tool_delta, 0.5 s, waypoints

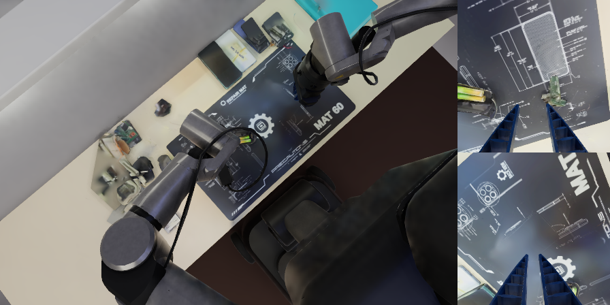R 200 776 259, -2 100 0, 17 1 -99, 14. L -53 816 95, -2 100 0, -93 -2 -37, 34. Camera 883, -1 99 10, 100 1 0

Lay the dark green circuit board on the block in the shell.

R500501500500500500501 L505536519502501493501
